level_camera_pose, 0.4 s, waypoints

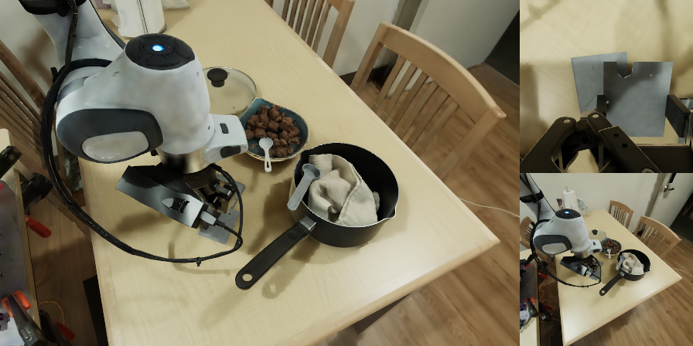R -87 538 336, 4 100 5, -89 1 46, 59. Camera 586, 3 79 61, 100 -4 0
R478635334504600505411501546059

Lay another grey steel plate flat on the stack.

R454625366502600502434500575046
